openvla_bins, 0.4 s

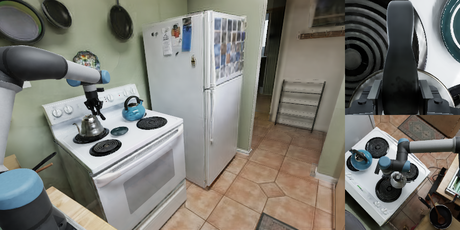R -521 -15 1156, 7 93 36, 98 1 -22, 26. Camera 550, -7 -93 -37

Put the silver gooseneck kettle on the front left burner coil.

128 128 129 128 128 128 1
